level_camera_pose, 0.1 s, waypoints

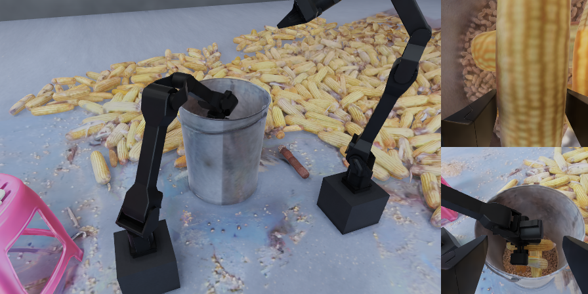R 164 181 819, -78 59 22, 36 13 92, 61. L -24 629 871, -4 96 27, 89 16 -44, 47. Camera 761, 0 57 82, 100 1 0
R541545455422559522536513592061 L494657468496596527589516456047

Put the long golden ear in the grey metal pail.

R541545454422559522536513592061 L494661468496596527588516456001
